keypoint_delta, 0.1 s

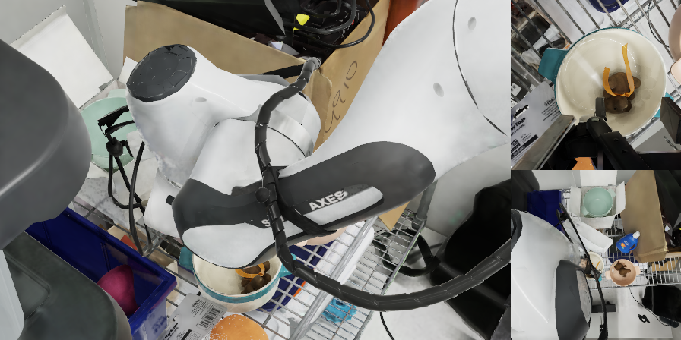R -22 760 499, 18 98 12, 92 -21 32, 52. Camera 872, 0 78 63, 100 0 0

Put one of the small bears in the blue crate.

R501504499495500499503499502
